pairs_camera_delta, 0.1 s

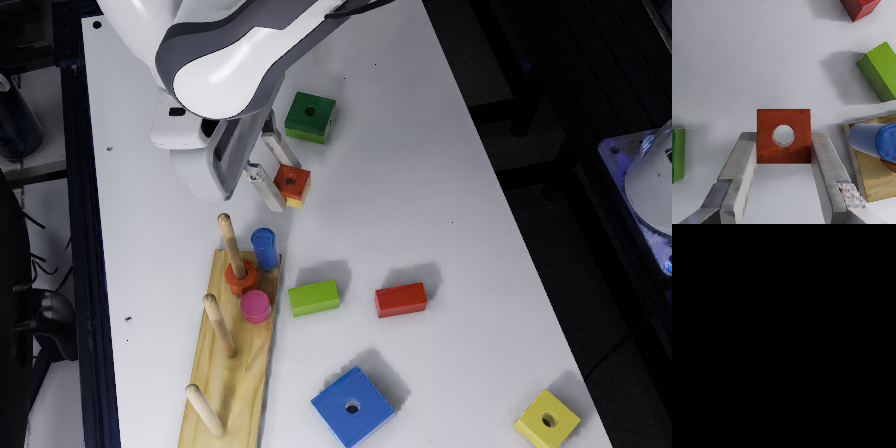R -66 -51 879, 38 55 75, -30 84 -46, 40. Camera 815, 0 -49 -87

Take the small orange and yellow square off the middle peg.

position x=-8 y=+3 z=+29 rotation rx=-0.1 ry=-0.9 rz=-0.7 grip=-40
